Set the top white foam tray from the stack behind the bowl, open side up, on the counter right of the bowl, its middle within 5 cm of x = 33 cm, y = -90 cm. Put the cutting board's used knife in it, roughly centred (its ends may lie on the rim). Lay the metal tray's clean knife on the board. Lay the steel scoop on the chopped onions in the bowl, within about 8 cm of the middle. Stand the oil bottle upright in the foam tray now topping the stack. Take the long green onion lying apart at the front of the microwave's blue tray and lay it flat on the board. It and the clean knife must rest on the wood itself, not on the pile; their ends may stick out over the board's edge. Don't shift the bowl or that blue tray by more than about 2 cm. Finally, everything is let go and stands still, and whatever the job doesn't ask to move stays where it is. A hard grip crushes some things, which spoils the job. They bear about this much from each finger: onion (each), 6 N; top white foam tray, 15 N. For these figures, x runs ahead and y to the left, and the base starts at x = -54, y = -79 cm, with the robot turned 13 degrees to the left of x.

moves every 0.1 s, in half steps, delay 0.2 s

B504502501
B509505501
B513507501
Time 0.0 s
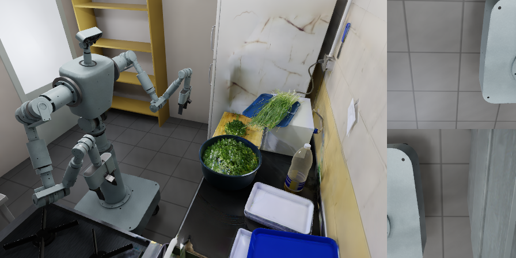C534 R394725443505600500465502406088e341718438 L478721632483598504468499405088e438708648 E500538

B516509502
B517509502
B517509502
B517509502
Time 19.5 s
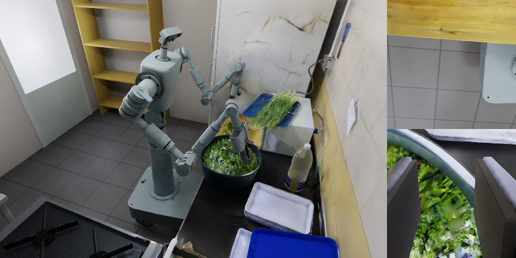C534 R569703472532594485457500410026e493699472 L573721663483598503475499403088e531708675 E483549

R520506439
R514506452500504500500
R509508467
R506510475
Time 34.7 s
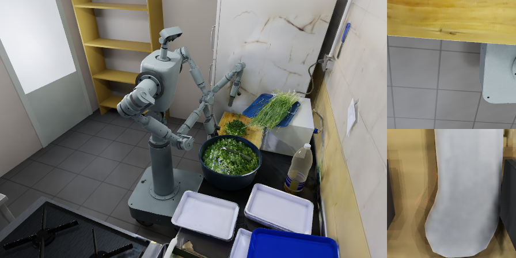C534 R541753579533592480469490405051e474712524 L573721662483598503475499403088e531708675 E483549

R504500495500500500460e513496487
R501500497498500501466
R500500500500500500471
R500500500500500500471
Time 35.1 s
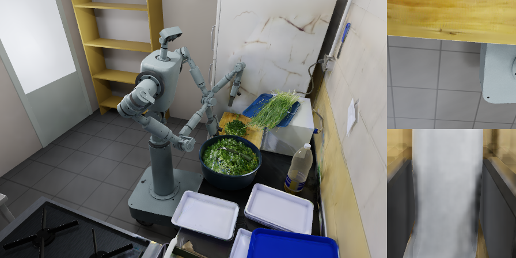C534 R544753576532593482469492405030e477711521 L573721662483598503475499403088e531708675 E483549

R500500500500500500471
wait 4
R501482502
R502462503
R508434509507498496490
R514410515513494495490
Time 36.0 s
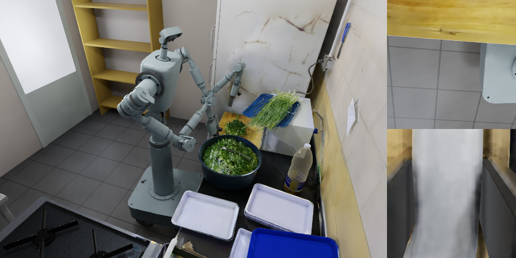C534 R544751575531593481469491405030e478711521 L573721662483598503475499403088e531708675 E483549

R513398506523490491490
R512390500533486485490
R505398469534486487490e511510433
R500406442531484489490e507514421
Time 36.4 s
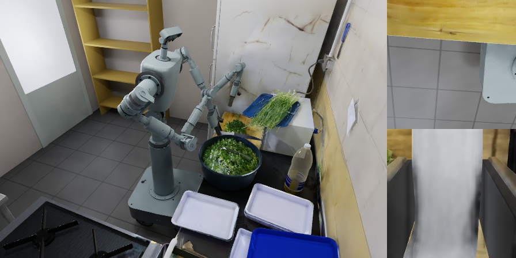C534 R545735579535593492474502403030e482708521 L573721662483598503475499403088e531708675 E483549

R499424412521486492490
R494444392512488497490
R491462380504490500490
R490472373499494503490
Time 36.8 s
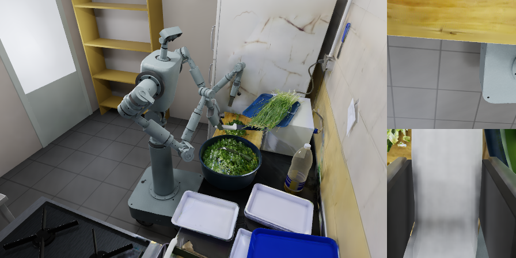C534 R545713565542589518487525404030e483711504 L573721662483598503475499403088e531708675 E483549

R486480374498494504490
R486486374495494503490
R482494371495496503490
R477498372495496503490e472506428
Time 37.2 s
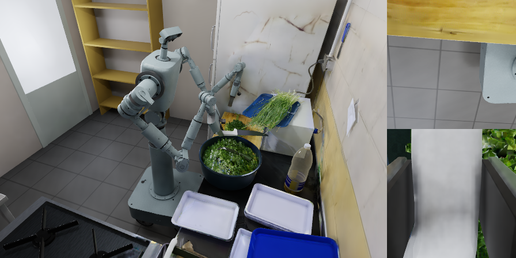C534 R542709539538590520493524403030e482711488 L573721662483598503475499403088e531708675 E483549

R476502373497496502490e460508428
R472504375497496502490
R469510372496496500490
R465512374496496500490
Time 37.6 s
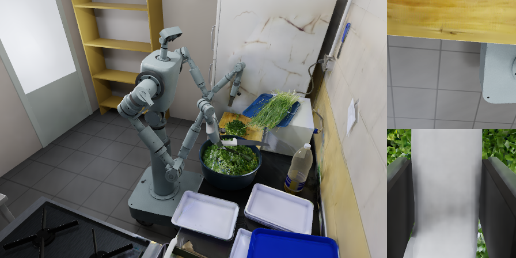C534 R537708513536592519497521402030e476712471 L573721662483598503475499403088e531708675 E483549

R459518376496498500490
R458520378496498498490
R450524381495498499490
R444528382494498501490
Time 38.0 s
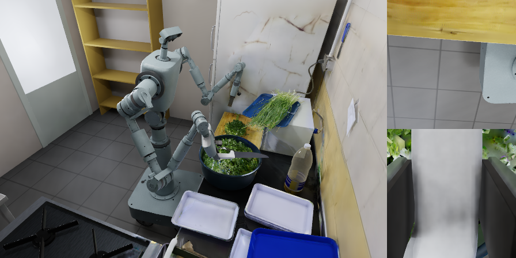C534 R530710487536592518501519402030e461712454 L573721663483598503475499403088e531708675 E483549

R438532388493500500490
R432536392491500501490
R424542399489500502490
R420544403489500502490
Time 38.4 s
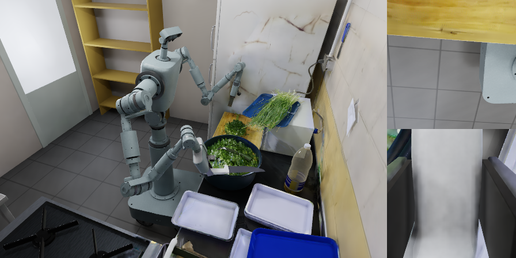C534 R519716463537592514503514401030e436711441 L573721663483598503475499403088e531708675 E483549

R414550409489500502490
R413554415487502501490
R411562424487502501490
R410570430488502503490
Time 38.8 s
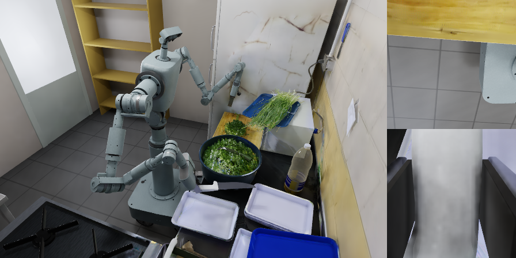C534 R503725443538592507504506400030e405706439 L573721663483598503475499403088e531708675 E483549

R427576450490502503490
R448576468495502503490
R471564487
R487552494
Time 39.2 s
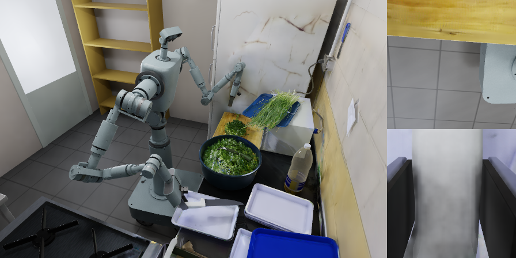C534 R488739430537593497503496400030e381702448 L573721662483598503475499403088e531708675 E483549

R496538500
R497530502e489496509
R498516501500500500517e491494501
R498504501500500500517
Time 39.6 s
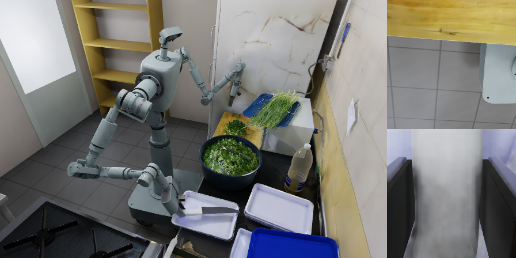C534 R485749428537593497502496400030e377702454 L573721662483598503475499403088e531708675 E483549

R500500500500500500512
hold
hold
hold
